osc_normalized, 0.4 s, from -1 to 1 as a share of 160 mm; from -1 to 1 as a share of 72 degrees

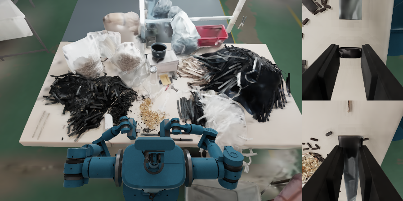R 329 -62 52, 1 31 -95, -100 0 -1, 15. L 329 132 53, 0 -21 -98, -100 -1 0, 22. Camera -148 22 1396, 51 -1 -86, 1 -100 1

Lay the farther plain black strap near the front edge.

[0.000, 0.000, 0.000, 0.000, 0.000, 0.000, 0.77, 0.000, -0.067, -0.034, 0.002, 0.002, 0.002, 0.58]
